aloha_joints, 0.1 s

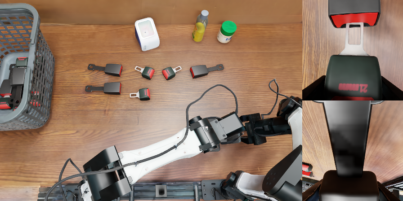R joints -35 87 55 -78 -33 38, 199 -276 107, 9 59 -80, -98 -11 -19, 49. L joints -68 111 94 -52 -7 21, 184 -166 139, 24 -29 -93, -97 -5 -24, 51. Camera 35 46 888, 35 -3 -94, -4 -100 1
[-1.186, 1.937, 1.638, -0.906, -0.121, 0.364, 0.52, -0.608, 1.525, 0.956, -1.354, -0.580, 0.666, 0.50]

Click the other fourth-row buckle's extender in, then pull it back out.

[-1.165, 1.916, 1.631, -0.958, -0.202, 0.367, 0.30, -0.637, 1.523, 0.982, -1.313, -0.412, 0.679, 0.31]
